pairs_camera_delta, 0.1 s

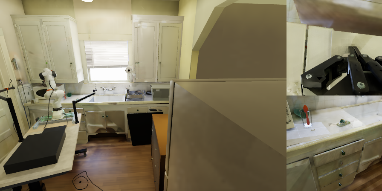R -1794 -279 2561, -27 23 93, -95 10 -30, 0. Camera 1070, 0 -95 -30

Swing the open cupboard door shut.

position x=-2 y=-5 z=+11 rotation rx=-0.2 ry=-1.2 rz=+0.0 grip=-1
